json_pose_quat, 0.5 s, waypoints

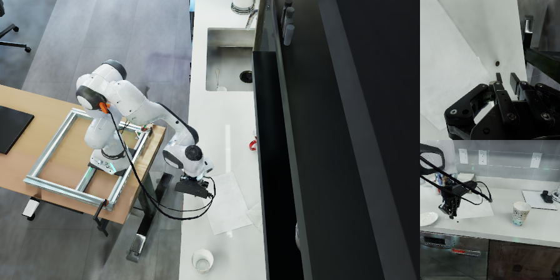R 465 -94 46, -3 0 -100, -100 -5 3, 21. Camera 758 -748 1570, -17 52 -84, 95 31 0
{"arm": {"position": [0.465, -0.094, 0.046], "rotation": [0.010, 0.724, -0.690, -0.013], "gripper": 0.021}}

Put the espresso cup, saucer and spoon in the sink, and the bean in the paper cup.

{"arm": {"position": [0.472, -0.100, 0.041], "rotation": [0.002, 0.721, -0.693, 0.001]}}
